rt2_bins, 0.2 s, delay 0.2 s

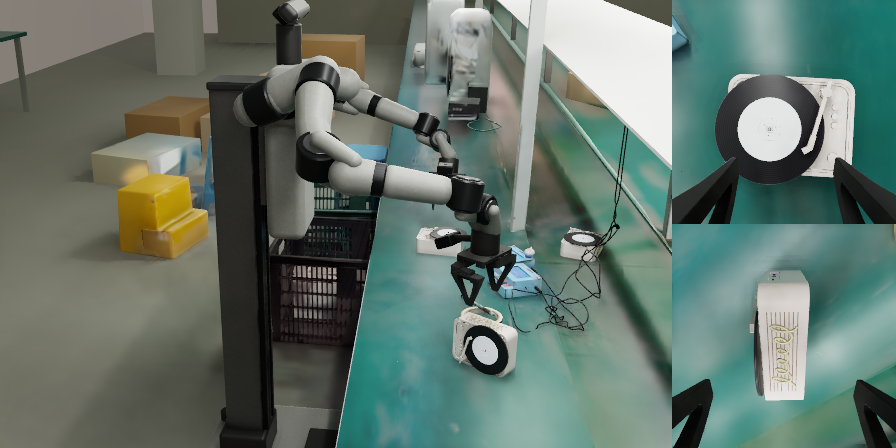R 485 -370 161, 1 0 -100, 59 81 1, 89. L 408 285 119, -4 -47 -88, -100 9 0, 60. Base. Camera 390 -1856 840, -13 93 -34, 99 13 0

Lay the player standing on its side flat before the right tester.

0 128 128 128 128 128 128 3 128 128 128 128 128 128 87 131 128 128
